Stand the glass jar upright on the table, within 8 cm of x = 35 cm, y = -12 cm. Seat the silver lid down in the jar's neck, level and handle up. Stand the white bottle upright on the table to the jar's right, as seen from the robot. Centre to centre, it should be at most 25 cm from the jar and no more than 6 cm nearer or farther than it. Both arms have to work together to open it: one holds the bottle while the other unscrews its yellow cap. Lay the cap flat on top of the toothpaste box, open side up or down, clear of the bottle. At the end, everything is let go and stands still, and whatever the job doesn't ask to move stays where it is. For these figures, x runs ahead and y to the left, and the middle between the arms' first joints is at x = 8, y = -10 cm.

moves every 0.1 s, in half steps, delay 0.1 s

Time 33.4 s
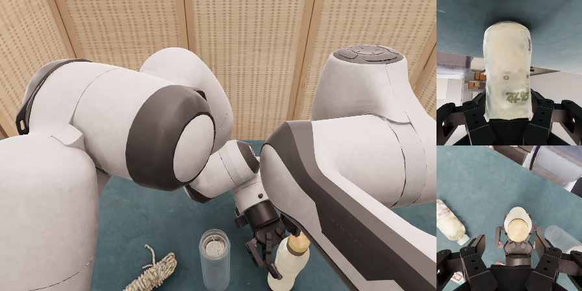C542 R541620325502600501408503460068e558539207 L537664322539537416590505543049e471545314

R476512509 L516516499497494488490
R475508511 L516516499497494488490
R475508511 L516516499497494488490
R480510509 L516516499497494488490
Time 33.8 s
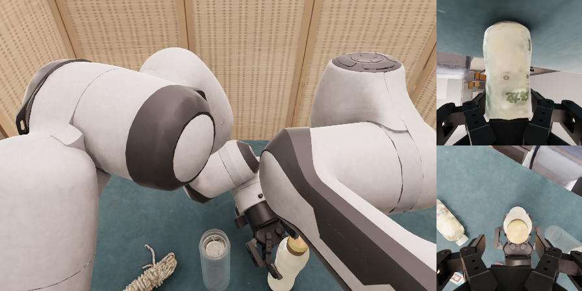C542 R539620326501600502408502460068e558539207 L537664322539537416590505543049e471546314

R486510507 L516516499497494488490
R492508504 L514516499497494490490
R496506504 L510516499500496494490
R496502502 L508516498
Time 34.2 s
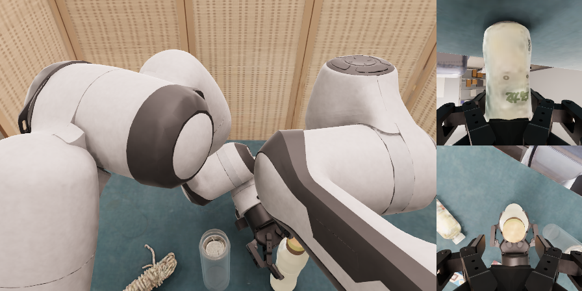C542 R538622326501600501409501459068e558538208 L538664322542534416589502545049e471547316

R498498502 L508516498
R498494502 L508516498
R498492502 L506516498
R498492502 L504516498
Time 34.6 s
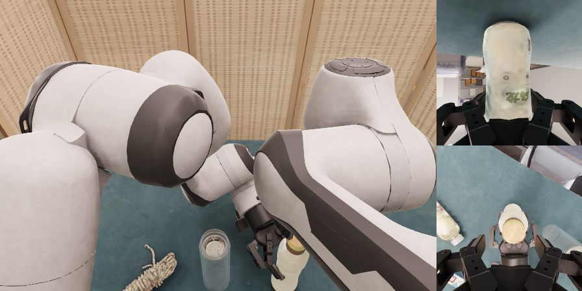C542 R538622326501600501409501459068e558537209 L539664322543533416589500546049e470547316

R500494500 L502516500
R500496498 L502516500
L500516500
L500516500
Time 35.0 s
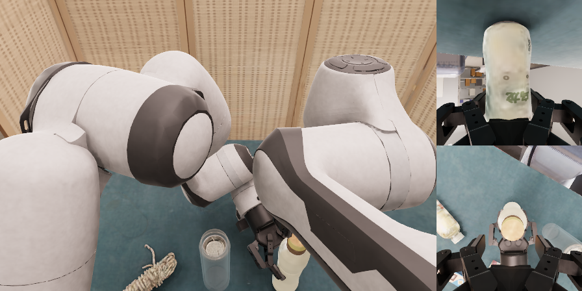C542 R537622327500600501409501460068e558537209 L539664322543533416589500546049e471547316

L500516500
L500516500
L500516500
L500516500
L502516500
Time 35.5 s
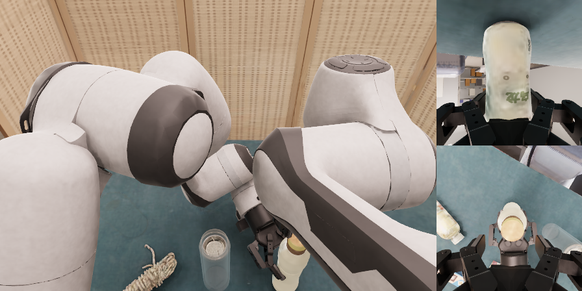C542 R537622326500600501408501460068e558537209 L539664322543533416589500546049e470547316

L500516500
L500516500
R500508498 L500516500
R498516496 L500516500
R498532496 L500516500
R498550496 L500516500
R500562498 L500516500
R500568500 L502516500
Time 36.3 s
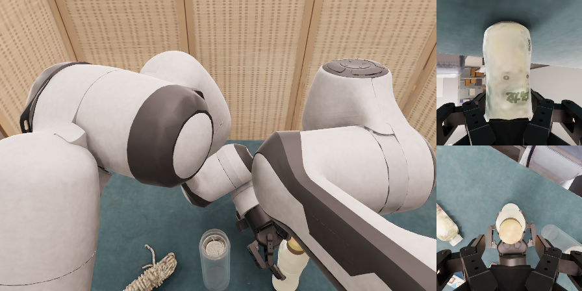C542 R537624326500600500408500460068e558537210 L539664322543533416589500546049e470547316

R500562502 L500516500
R500554502 L500516500
R500540504 L500516500
R500530504 L500516500
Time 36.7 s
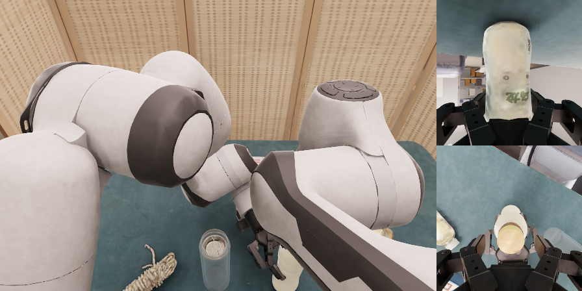C542 R537631325501600500408501460068e558536211 L539664322543533416589500546049e470547316

R498522504 L500516500
R498520504 L500516500
R498518504 L500516500
R500518504 L500516498
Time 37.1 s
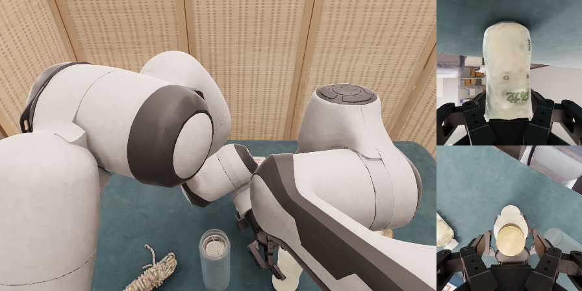C542 R537632326500600500408501460068e558535212 L539664322543533416589500546049e470547316

R500516502500500500460 L500514498
R500512500500500500460 L500514498
R500506500500500502460e490502501 L500514498
R500500500500500502460e488504497 L500514498
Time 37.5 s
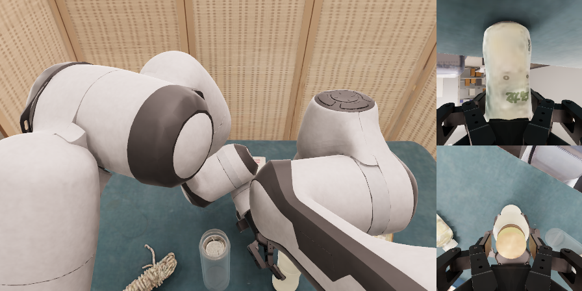C542 R537634326500600500408500460038e558535213 L539664322543533416589500546049e470547316

R502498500500500500463 L500514498
R504496500500500500463 L500514498
R504496500500482500463 L502514498
R504496500500464500490 L502514498
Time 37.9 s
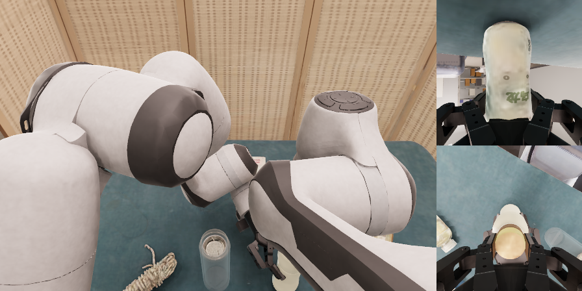C542 R537634326500600501409500459037e558534213 L539664322543533416589500546049e470547316

R504496500500424500490 L502514498
R504496500500392500490 L502514498
R504496500500372500490 L502514498
R502496500500364500490 L500514498
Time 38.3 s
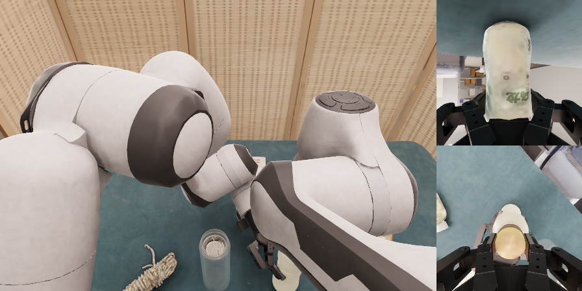C542 R537634326500600501444501417037e562533214 L539664322543533416589500546049e470547316

R502494500498360498490 L500514500
R500494500498358498490 L500514500
R500492500498358498490 L500514500
R500490500498358498490 L498514500
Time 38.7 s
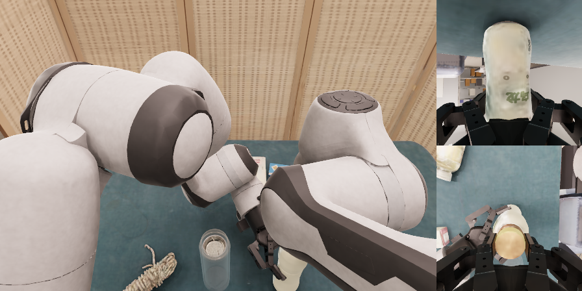C542 R537633326499600501505501400037e570532216 L539664322543533416589500546049e470547316

R500490498498358498490 L498514500
R500488498498358498490 L498514500
R500488498498358498490 L498514500
R502490498498356498490 L498514500
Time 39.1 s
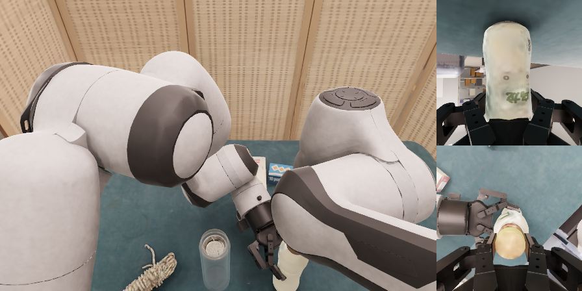C542 R537632326499600501571502430037e579531219 L539664322543533416589499546049e470547316

R502492496498374496490 L500514500
R502492498498392496490 L498514500
R502474498498430496490 L498514500
R502458498498460498490 L498514500
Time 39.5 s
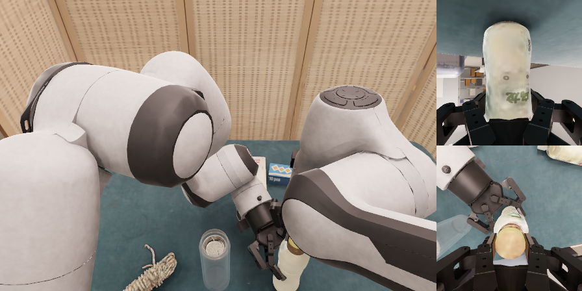C542 R537632326499600501598501483037e586531222 L539664322543533416589499546049e470547316

R504442498498482498490 L498514500
R504432498498490498490 L498514500
R504442498500494498490 L498514500
R508456498 L498514500
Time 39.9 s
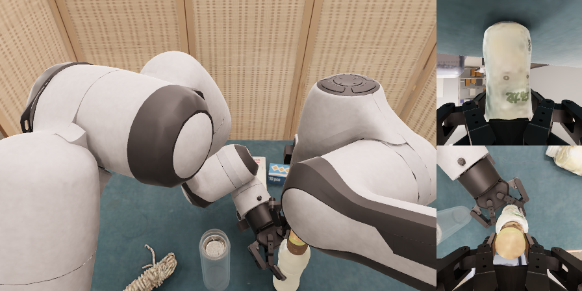C542 R536627326499600499599500487037e587531223 L539664322543533416589499546049e470547316

R512468495 L498514500
R516476493 L498514500
R516476493 L498514500
R514478497 L498514500
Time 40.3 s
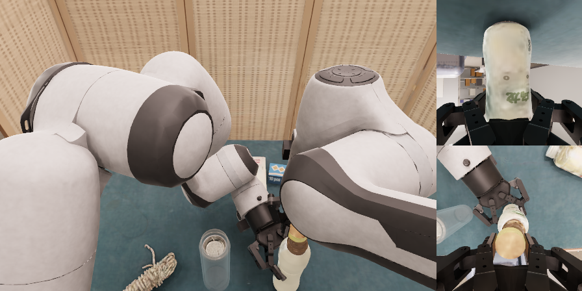C542 R536625326500600499599500488037e588532222 L539664322543533416589499546049e470547316

R512482499 L498514500
R508490500 L498514500
R504498500 L498514500
L498514500
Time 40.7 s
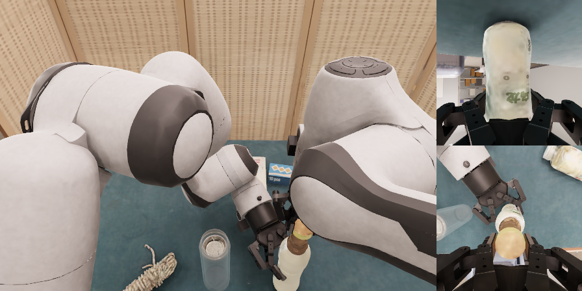C542 R537622326499600500599501488037e590533220 L539664322544533416589499546049e471547316

R500506500 L498514500
R500508500 L498514500
R500508500 L498514500
R500508500 L498514500
R500508500 L498514500
R500506502 L498514500
R498504502 L498514500
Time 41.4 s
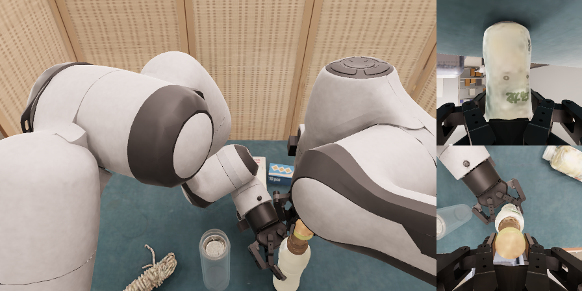C542 R537622325500600500599500489037e590533220 L539664322544533416589499546049e471547316

R498504504 L498514500
R498502504 L498514500
R498502504 L498514500
R498502504 L498508500502500504536
R498502504 L498502500502500504536
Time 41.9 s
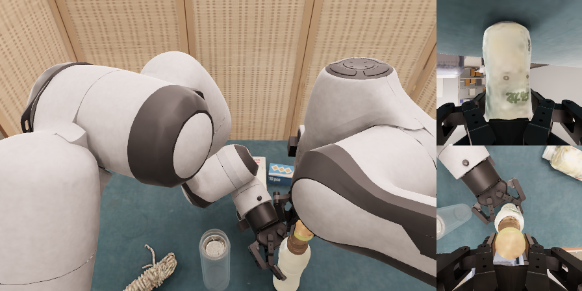C542 R537622325500600500599500489037e590533220 L539664322544533416589499546049e471547316

R498502504 L498502500502500504536
R498502504 L496498498500500504529
R498500504 L483476517498500502516
L472460539
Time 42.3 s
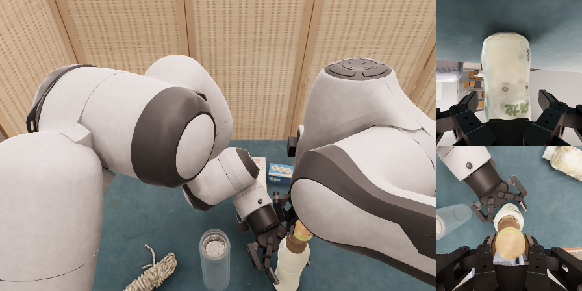C542 R537623326500600500599500489037e590533220 L540668322544535417588500547085e471548317

L461446564
L448438577
R496496536 L430430580496504502500
R490496571 L418428580494506504500
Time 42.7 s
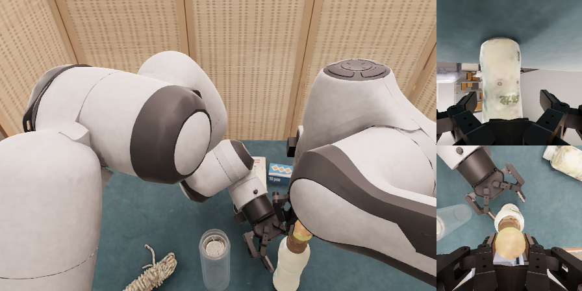C542 R537623326500600501599500489037e588531223 L537664332546535419587497549085e468549319

R486498613 L396420583492506504500
R483500645 L378414586492506506500
R483504667492500498490 L366410591492506506500
R483506677492500496490 L361406593494506508500
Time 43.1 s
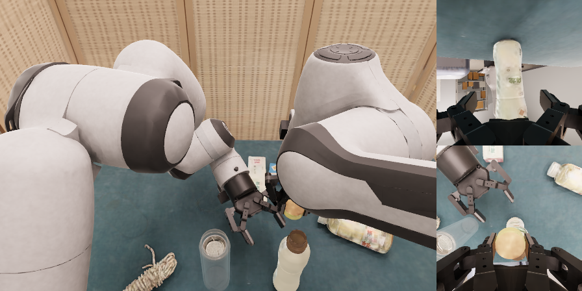C542 R534622342498600503599502489037e582526236 L523657346547535419587496548085e463549321

R481514681492500496490 L361404591494506508500
R479520677494500496490 L361406591494506508500
R478542665 L364408587492506508500
R478560653 L368412585492506508500
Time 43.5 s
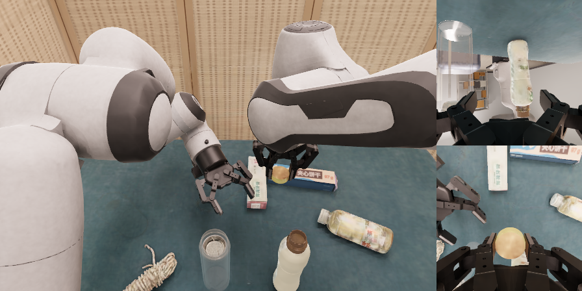C542 R532626367502600502599499489037e570521260 L505647361547535419587495549085e455550324

R479588631496502504490 L387424568492508508500
R484606615496502504490 L406434551492508508500
R487622599496502504490 L437450525493508510500
R491626591496502506490 L458458506493508510500
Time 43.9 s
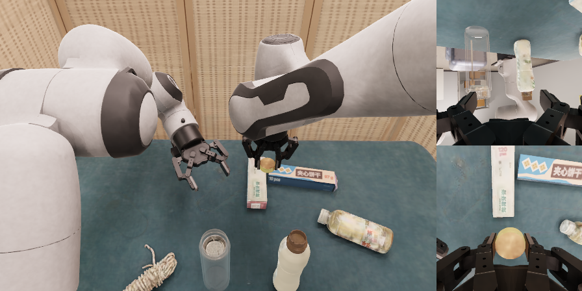C542 R528645385502600500599498490037e558526284 L493641372548535419587495549085e451553328

R492616577498502506490 L472464493493508510500
R493604566498502506490 L473462489493508510500
R492588548500502506490 L473460487493506510500
R492576534500502508490 L473458487493506510500
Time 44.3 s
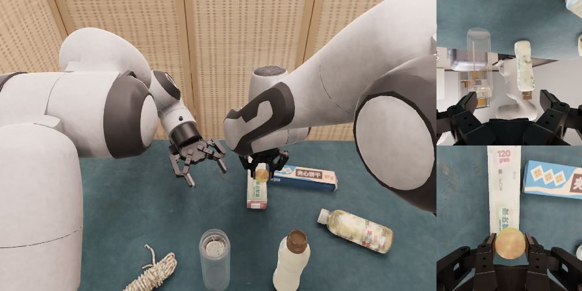C542 R528665393503600499599497490037e551533299 L492640372546534418588496547085e450554329

R493552522500502508490 L476462491495504510500
R495532518500504508490 L482472493498502508500
R495514516500504508490 L490482493
R495504516500504508490 L496490492
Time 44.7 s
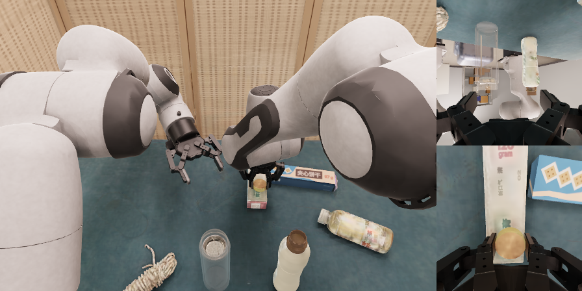C542 R528673393504600499599496490037e548537304 L489637372543534417589500546085e450554328

R495502516502504508490 L502496492
R495506516502504508490 L503502490
R495504516502504508490 L503504490
R495502516502504508490 L502504492
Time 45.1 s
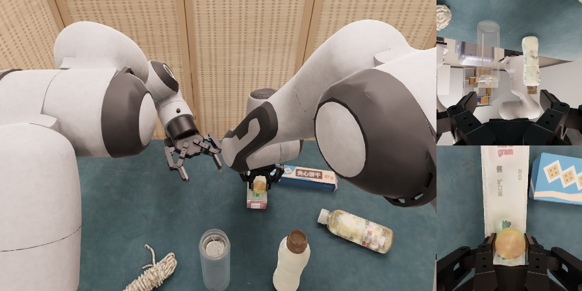C542 R528675393504600499599496490037e548538305 L489636371543534416589501546085e450553327

R495502516502504508490 L500504496
R495502516502502508490
R495502514502502506523
R497500512500502504523 L500500504
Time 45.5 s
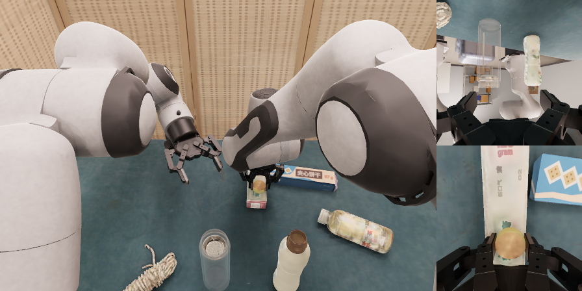C542 R528675394501600499599499489037e548539306 L489636370543534416589502546085e450553327

R497500510500502504523 L502502504
R497500510500500502518
R496478506500500502505
R498452506
